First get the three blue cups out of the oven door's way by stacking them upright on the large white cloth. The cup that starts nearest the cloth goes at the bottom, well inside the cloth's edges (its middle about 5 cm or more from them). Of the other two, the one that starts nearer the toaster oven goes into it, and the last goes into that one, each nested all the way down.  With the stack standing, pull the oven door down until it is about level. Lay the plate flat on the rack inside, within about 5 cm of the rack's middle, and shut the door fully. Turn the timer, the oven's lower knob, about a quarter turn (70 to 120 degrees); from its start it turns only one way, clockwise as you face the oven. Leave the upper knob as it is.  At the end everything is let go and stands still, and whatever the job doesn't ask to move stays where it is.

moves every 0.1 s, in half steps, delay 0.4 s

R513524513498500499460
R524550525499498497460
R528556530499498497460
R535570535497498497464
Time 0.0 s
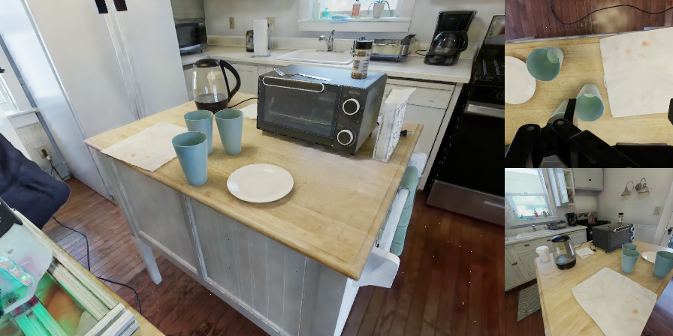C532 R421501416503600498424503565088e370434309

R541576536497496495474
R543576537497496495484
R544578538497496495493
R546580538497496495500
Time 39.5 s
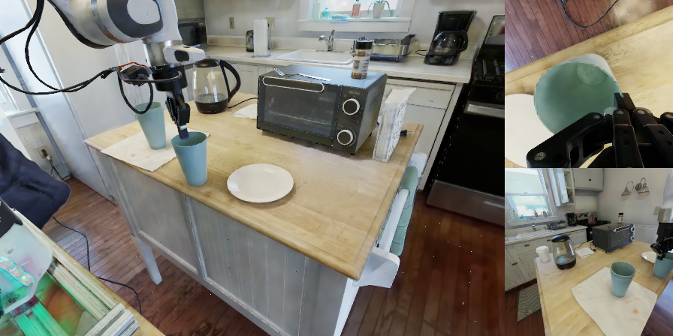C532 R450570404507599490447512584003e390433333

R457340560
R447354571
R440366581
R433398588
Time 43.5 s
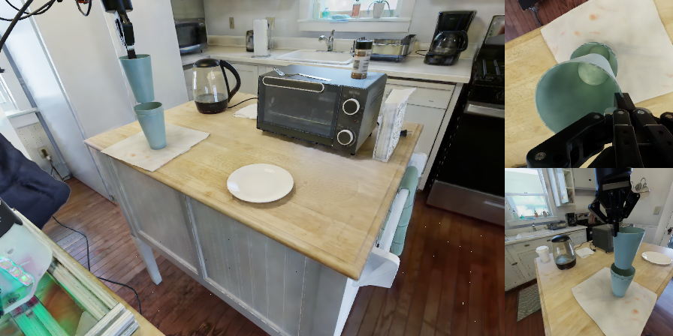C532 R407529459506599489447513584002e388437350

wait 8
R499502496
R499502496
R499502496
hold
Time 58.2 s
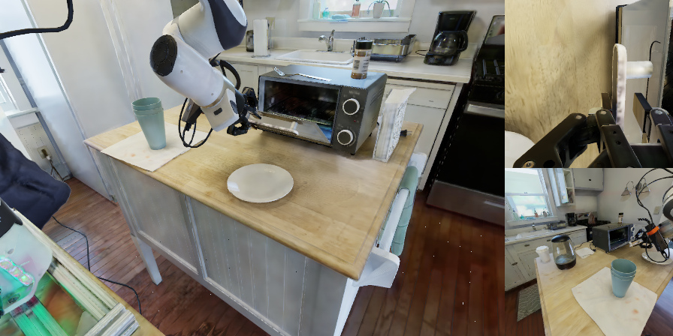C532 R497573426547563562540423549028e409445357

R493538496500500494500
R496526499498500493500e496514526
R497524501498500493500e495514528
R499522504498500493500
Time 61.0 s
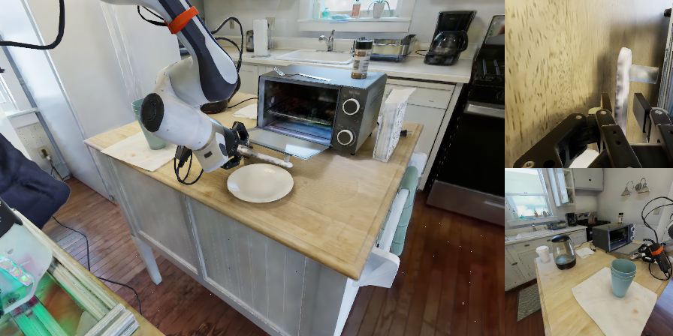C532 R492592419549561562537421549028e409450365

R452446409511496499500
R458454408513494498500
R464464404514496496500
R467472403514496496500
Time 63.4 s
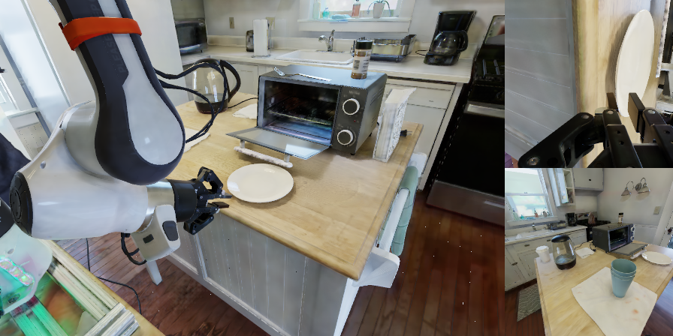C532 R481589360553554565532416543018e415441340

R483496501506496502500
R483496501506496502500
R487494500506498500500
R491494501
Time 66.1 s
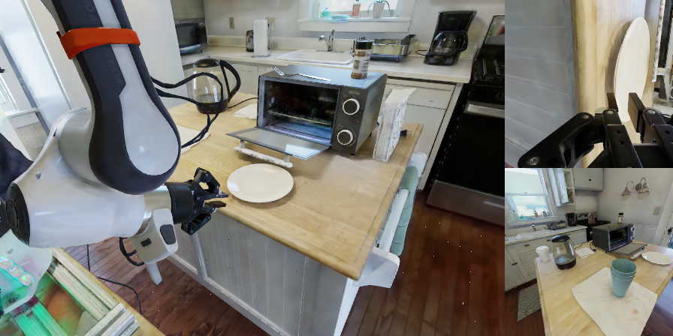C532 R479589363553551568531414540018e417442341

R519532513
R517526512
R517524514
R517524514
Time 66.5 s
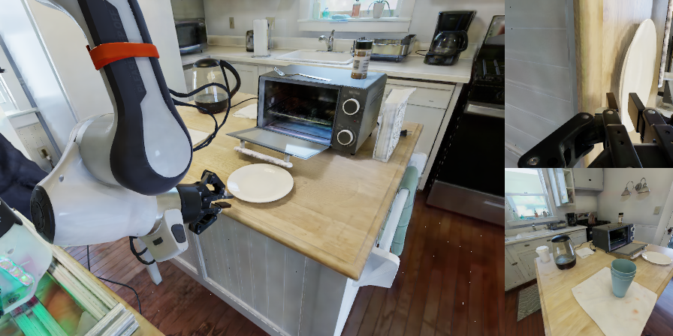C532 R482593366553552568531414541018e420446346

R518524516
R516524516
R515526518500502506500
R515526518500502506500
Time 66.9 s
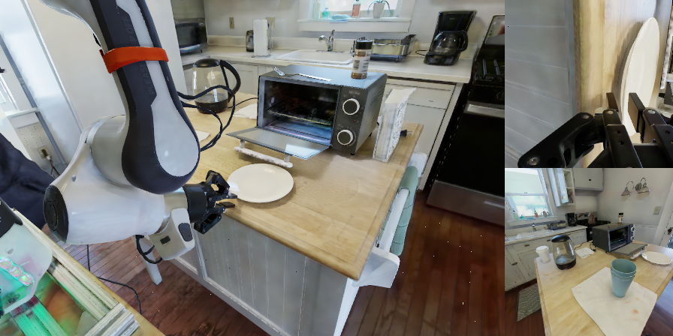C532 R484594368553551568530414542018e421447348

R515526518500502506500
R515528518498502506500
R515526518498502506500
R513524519498500508500e509518524
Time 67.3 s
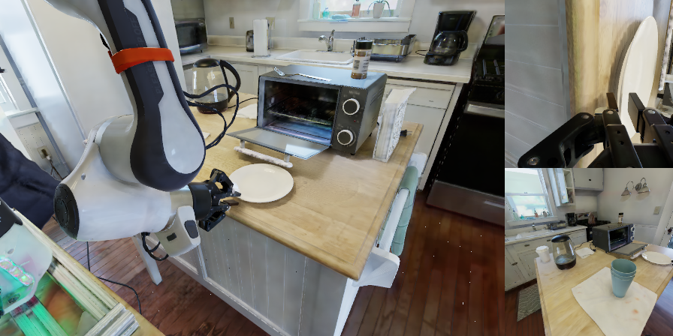C532 R486594370553551568530414541018e422448349

R510524516498500508500e510516522
R508516513498502508500
R510508508498502508500
R507508504498502506500
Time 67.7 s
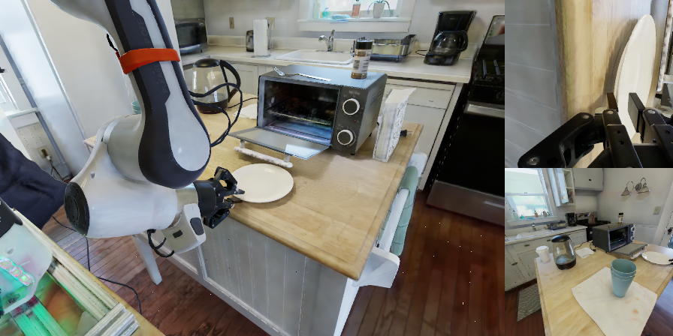C532 R488594372554550568529413541018e422449350

R505506504500502506500
R503506505500502506500
R501508504500502506500
R501506504500502506500
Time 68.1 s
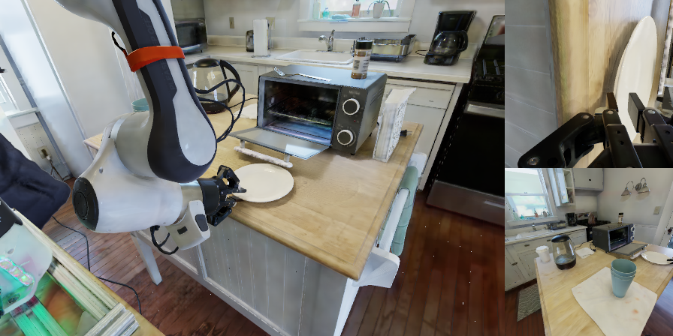C532 R489595373553551568530414542018e422449351

R501506504500502506500
R500506506
R498506506
R498506506
R497504503
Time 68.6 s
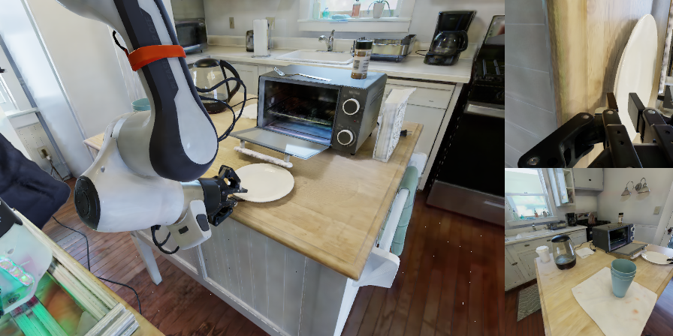C532 R489595373553551567531414541018e422449351

R500504500
R501504498
R501504496
R501504496
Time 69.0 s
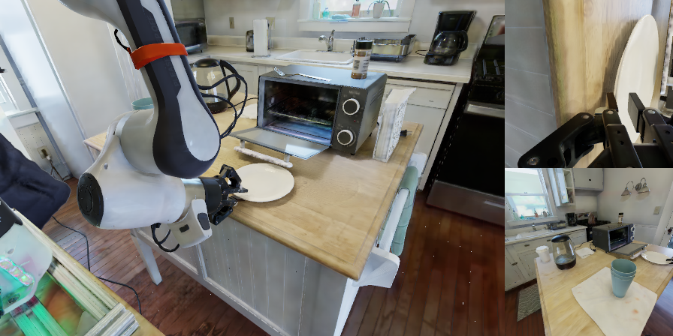C532 R489595374552552567532415541018e422449351

R501504496
R501504496
R501504496
R501502496
R501502496
R501502496
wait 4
R500502500500500500482
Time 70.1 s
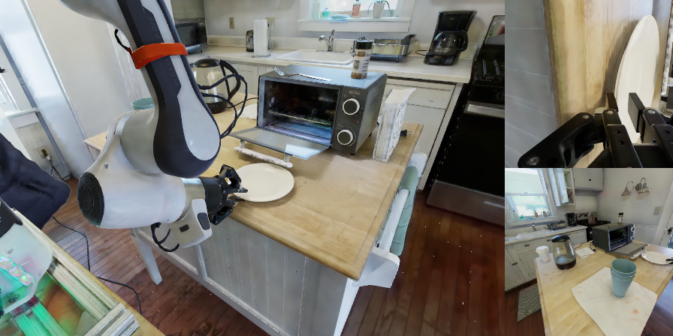C532 R489595374552552567533415541018e422449352

R500502500500500500482
R500502500500500500484
R501496504501500498494
R501496504
R499496504
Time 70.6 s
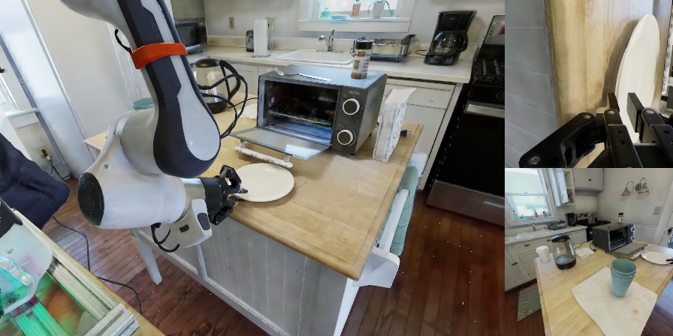C532 R489596373552553567533415542006e422449352

R499496504
R499496502
R499496502
hold
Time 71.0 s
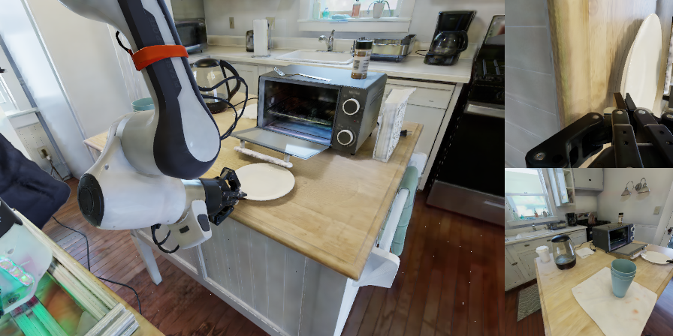C532 R489596374552553567533415541004e422449352

hold
R491486495503498497496
R484476491506498494496
R461468470509500492496
R440462453511500493497
R441464455510500495497
R444438459511500493497
R449412464513500492497
R466372482513500492497
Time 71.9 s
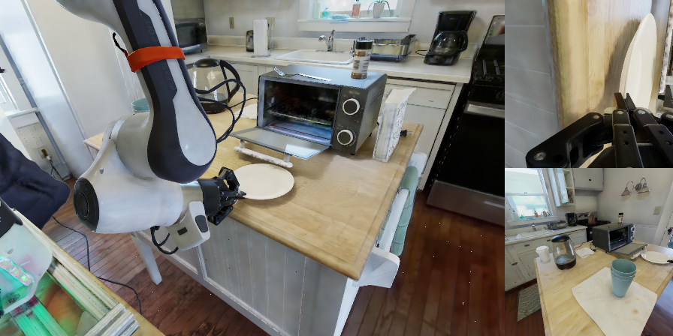C532 R486595371553551568531414540003e422448351

R480344498513502492497
R504344539511502491497
R521352578513502492497
R525390599512500496497
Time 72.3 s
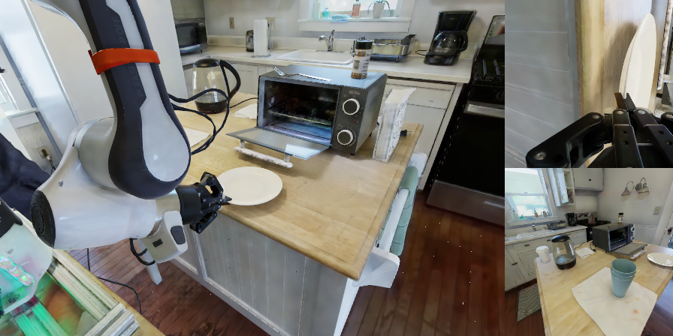C532 R479590365553550569530413540003e417444342

R527430604509500499497
R530462596
R538484590
R545496588
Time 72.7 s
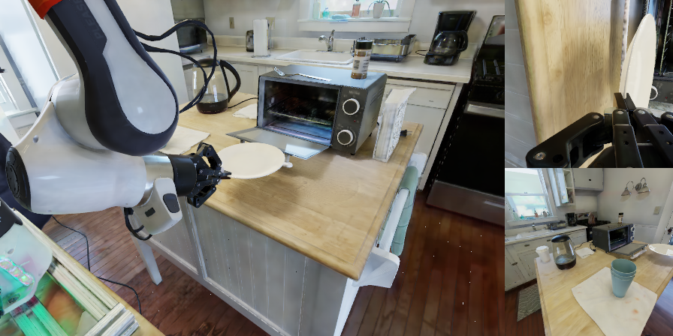C532 R482572372555545570526411536003e404435327

R548504583
R552508584496502505497
R552510580496502505497
R548510572
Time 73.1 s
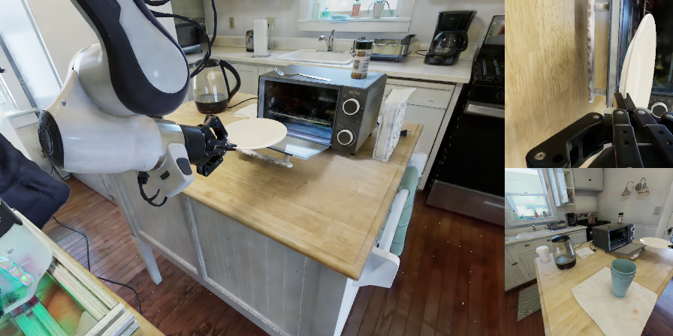C532 R486566386556542572525409534003e401434328

R541508560
R537508548
R532506538
R529504533
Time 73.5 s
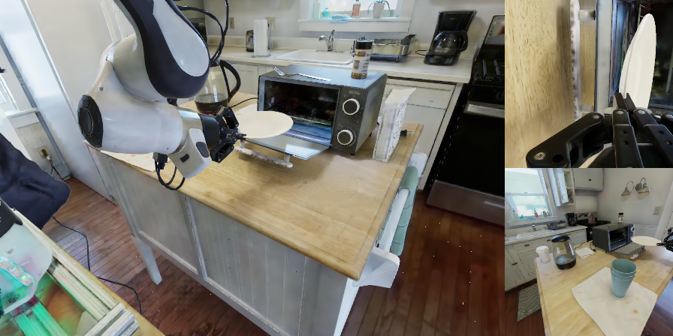C532 R491567398555542572525409534003e403436336

R525502527
R522500524
R520500521
R518500521
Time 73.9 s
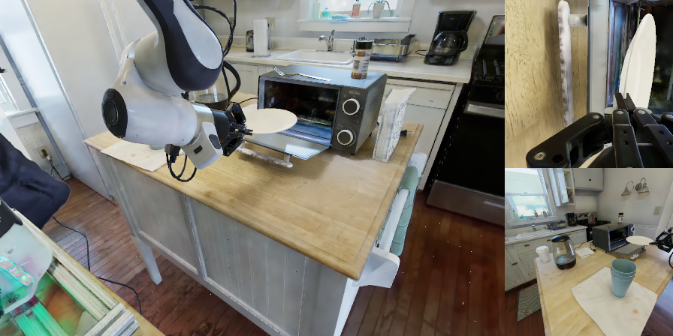C532 R495568405555543572525410535003e405438343

R518500521
R515500518
R515500513
R512498508
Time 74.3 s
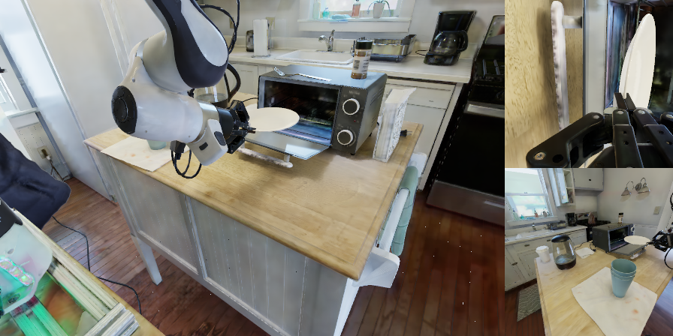C532 R496568408555543571525410535003e406439345

R511498504
R510498503
R510498503
R508498502
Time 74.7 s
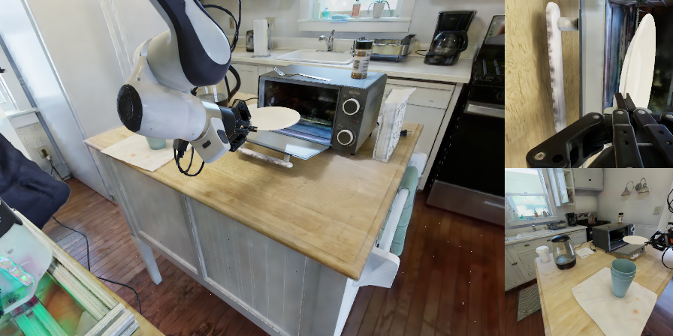C532 R497568410555543571525410535003e406440347

R506498500
R504500499
hold
hold
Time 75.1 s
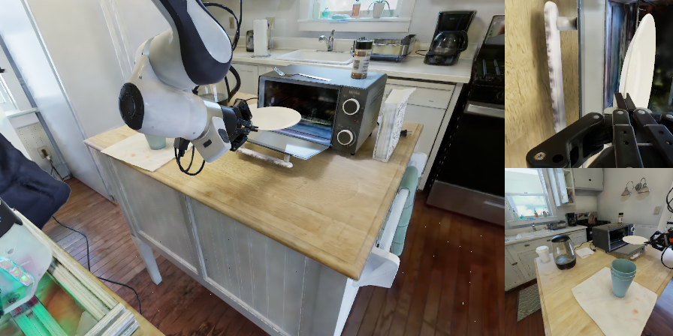C532 R498568410555544571527410535003e406440347

R501500496
R501498496
hold
hold
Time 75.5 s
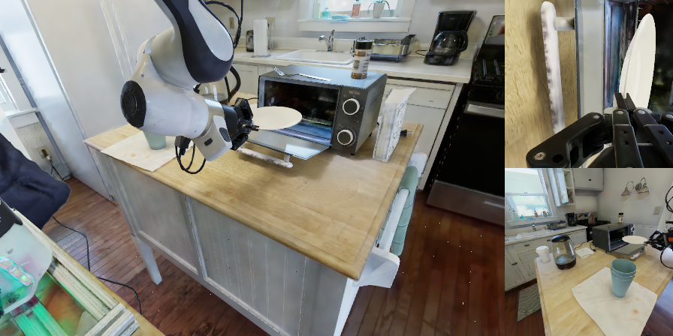C532 R498568411555544571527410535003e406440347

hold
hold
hold
R517498525
R535498547
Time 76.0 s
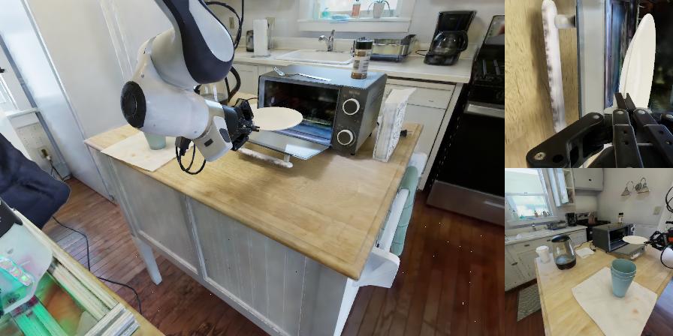C532 R499568410555544571527410535003e407440348

R538500550
R550510560497500503497
R556516567494500504497
R560518572494500504497
R565518578
R564520580
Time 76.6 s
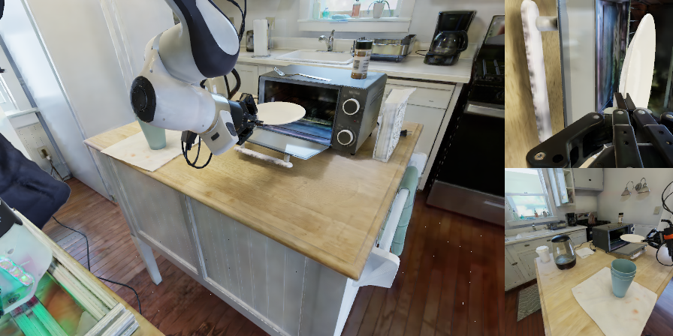C532 R503566416555543571526410534003e408442351

R564522580
R566522581
R566522581
R566522581
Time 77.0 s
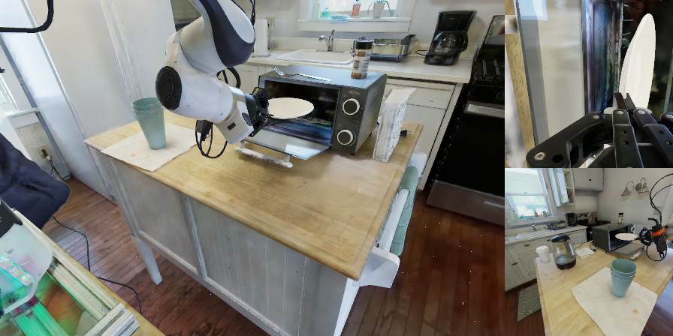C532 R511565427555544571528410535003e411446358

R566522581
R565522578
R559520570
R550520559
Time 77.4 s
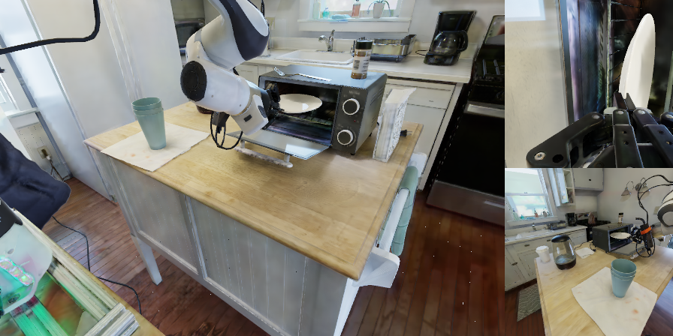C532 R520566439555544571528410534003e414453366

R543520548
R536520539
R529520533
R524518529
